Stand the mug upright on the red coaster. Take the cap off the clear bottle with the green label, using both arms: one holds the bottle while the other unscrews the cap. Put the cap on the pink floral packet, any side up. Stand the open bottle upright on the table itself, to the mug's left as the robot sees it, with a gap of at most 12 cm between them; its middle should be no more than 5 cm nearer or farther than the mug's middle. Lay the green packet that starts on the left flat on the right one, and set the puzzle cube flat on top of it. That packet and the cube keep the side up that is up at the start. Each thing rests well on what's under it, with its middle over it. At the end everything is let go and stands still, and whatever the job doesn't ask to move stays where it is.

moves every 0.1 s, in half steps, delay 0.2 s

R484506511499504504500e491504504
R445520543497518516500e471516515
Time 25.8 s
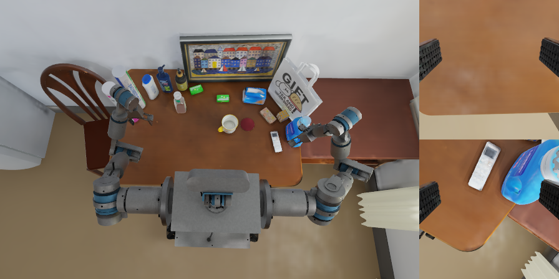C572 R609784346495597523581490558093e648761305 L408797368501600499600499499092e389765323

R394542576495532528500e442530526
R353564598490540531500e416538533
R334584605487546528500e398540534
R322602601488550522500e387540529
R334608583491546515500e391532518
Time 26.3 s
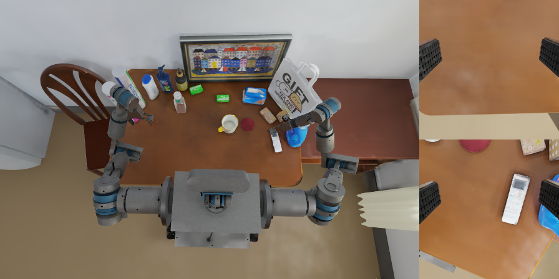C572 R578798366479596520594514531093e633767310 L408797368501600499600499499092e389765323

R352600564494536509500e398526511
R392582543498526502500e421516507
R434550524500516498500e450508505
R478516510e481502503
R499504504
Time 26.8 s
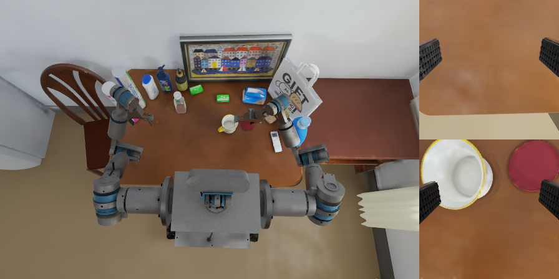C572 R544821380478595521597522500093e611773314 L408797368501600499600499499092e389765323

R505500505
R505500505
R505500505
R505500505
R504500503
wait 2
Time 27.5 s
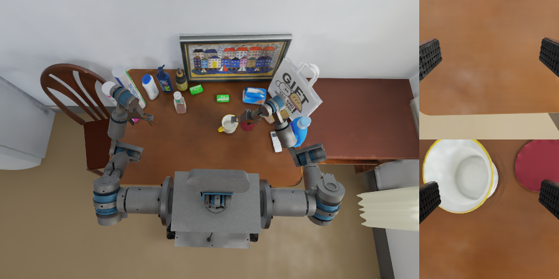C572 R543821380478595521597522499093e609774314 L408797368501600499600499499092e389765323

R499512504498500500483
R499522508498500500483
R498524510500500500470
R496526509500500500482
R497526507500500500476
R497524507500500500487
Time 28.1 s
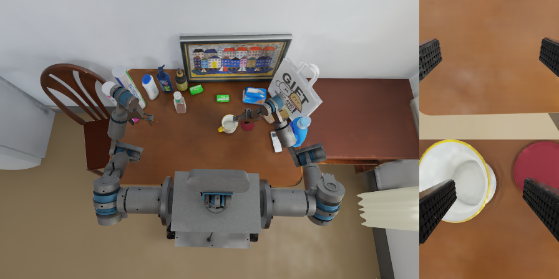C572 R543825383479595521597522498056e609774313 L408797368501600499600499499092e389765323

R495526507500500500486
R495524505500500500494
R495524503500500500490
R495524505500500500494
R497514504500500500466
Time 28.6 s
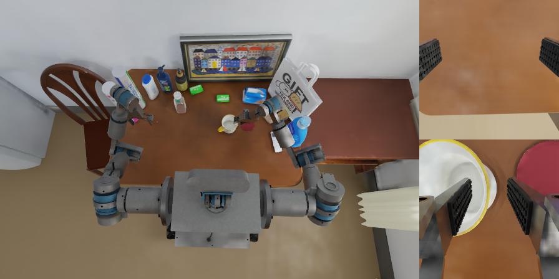C572 R542832385478595521597523498034e608775312 L408797368501600499600499499092e389765323

R498502500500500500470
R500500500500500500483
R500500500500500500494
R500500500500500500495
R500500500500500500495
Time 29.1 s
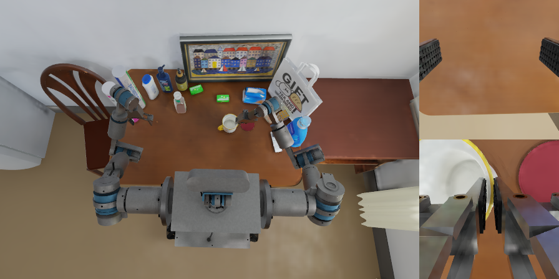C572 R541833386478595522597523499006e608775312 L408797368501600499600499499092e389765323

R504484501
R510468500
R532462504
R553458510
R551468510
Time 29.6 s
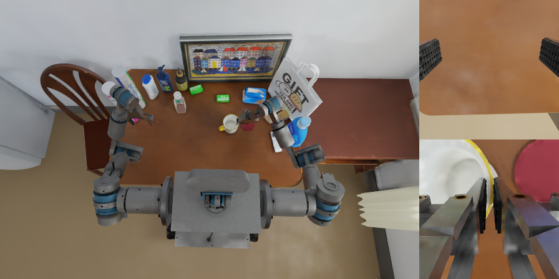C572 R545830385479596520598522498006e610775312 L408797368501600499600499499092e389765323

R539476507
R520488504
R504494501
hold
hold
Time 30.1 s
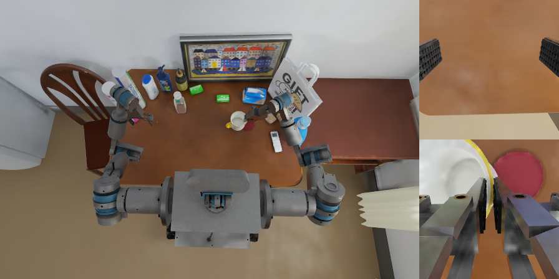C572 R553825386479596520598521498006e616773313 L408797368501600499600499499092e389765323

hold
R528508505e520502492
R583524512e553504476
R599526513e560504471
R554514506e532502484
R512504500
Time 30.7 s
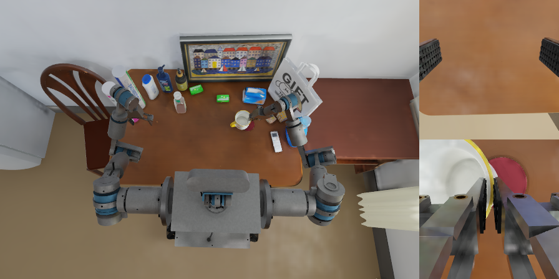C572 R567828388480596521598521498006e620773311 L408797368501600499600499499092e389765323

hold
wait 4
R506506501
R514514503
R514518503
R510518502
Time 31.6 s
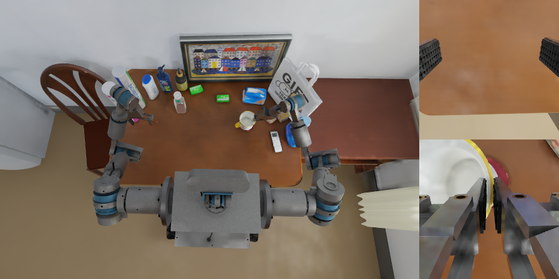C572 R568829389479595521598522499006e624774309 L408797368501600499600499499092e389765323

R506516501
R504516501
R500510500500500500535
R500502500502500500535
R500500500500500500528
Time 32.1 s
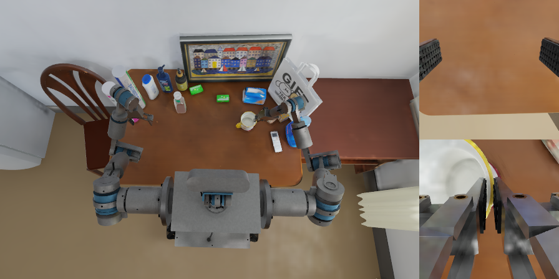C572 R569833389479595521598522499012e625774307 L408797368501600499600499499092e389765323

R502502500500500500508
R500500500
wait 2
R507474495
R512446488
R501418482498510502509
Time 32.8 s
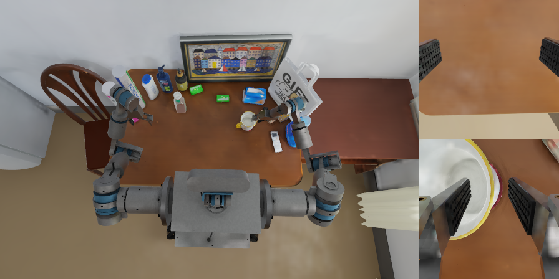C572 R570832388479595521598522499039e625774308 L408797368501600499600499499092e389765323

R490400478495522503509
R478394477495528503517
R472396478495532503512
R472396478495532503518
R470394478495532503512
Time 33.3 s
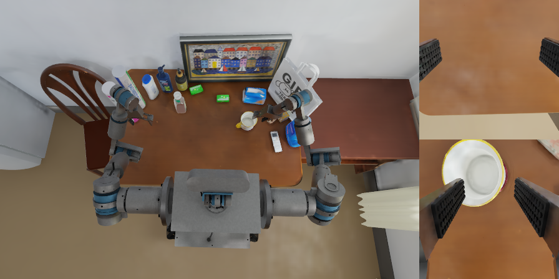C572 R567807382481596521594524476057e621768316 L408797368501600499600499499092e389765323

R475418483496524501513
R482438486498518502508
R491468494498510502505
R496492499
Re491504496
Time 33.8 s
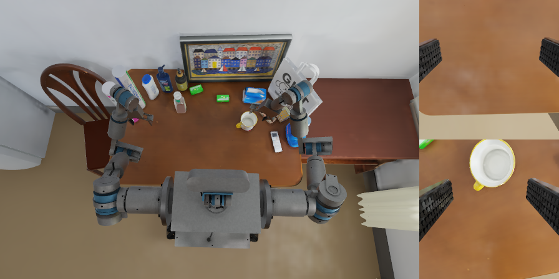C572 R562787378484596522587524457074e611761326 L408797368501600499600499499092e389765323

hold
hold
hold
hold
L502504502e500502498
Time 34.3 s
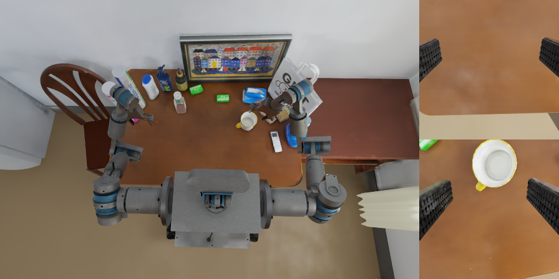C572 R562787378484596522587524456074e610761326 L408797368502600499600498499092e389766323

L502514509502494502500e501506494
L503526519506488503500e502514488
L503538527509486506500e504520480
L502548533513484508500e505526474
L501558539515482509500e506530469
L500564545518480512500e507534465
L499566549522480514500e508536459
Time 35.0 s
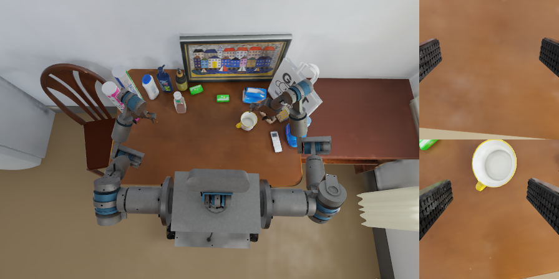C572 R562787378484596522587524456074e610761326 L408809377493599511599505515092e391772316

L499564551526484513500e509538453
L502560551530488514500e508538447
L506552552532490514500e508536447
L515544550534496513500e511534443
L526532546536500513500e511534441
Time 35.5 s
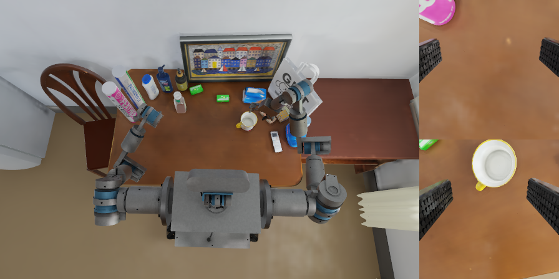C572 R562787378484596522587524456074e610761326 L410824392479591535595511530092e393781304

L542524538537506511500e512530439
L557514533535512507500e510528437
L571504524534514504500e512524439
L583496514532518502500e511522441
L593490503530520502500e509518443
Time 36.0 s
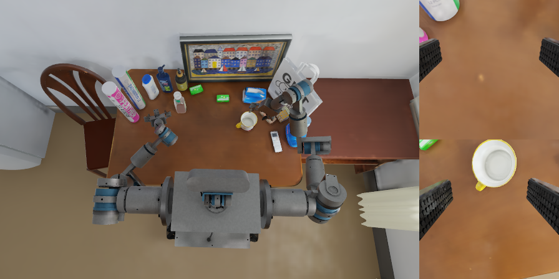C572 R562787378484596522587524456074e610761326 L424828401478572565597508525092e396788289

L593486495527520499500e510514449
L594482489523520498500e507512451
L584482485519518497500e507508461
L572484483515516497500e503506464
L552490485511512496500e501504474
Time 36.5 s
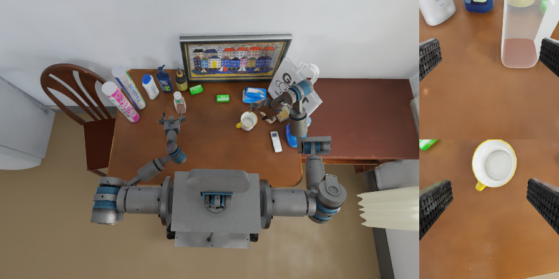C572 R562787378484596522587524456074e610761326 L448824400492556582600502508092e398791277

L530494491507506497500e501502484
L509498496e501500494
hold
hold
hold
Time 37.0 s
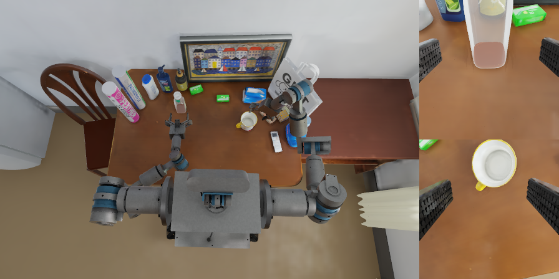C572 R562787378484596522587524456074e610761326 L453823398496553585600501504092e399792274

hold
L500504510
L500508520
L499508524
L498510524
L498510524e514502503
L499508526e516502503
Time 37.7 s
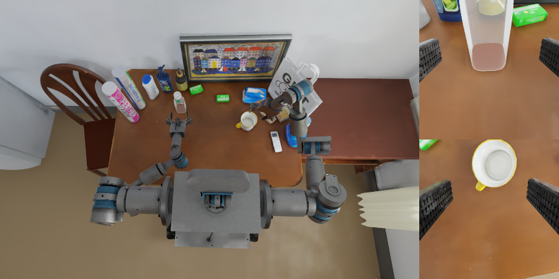C572 R562787378484596522587524456074e610761326 L454825402496553585600501504092e399792276

L501508525
L499508524
L499508524
L498506524
L498506524
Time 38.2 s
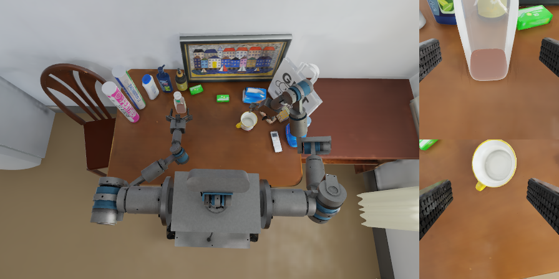C572 R562787378484596522587524456074e610761326 L453827408496553585600501504092e401791279

L499504524
L499504524
L499504524
L499502524
L499502524
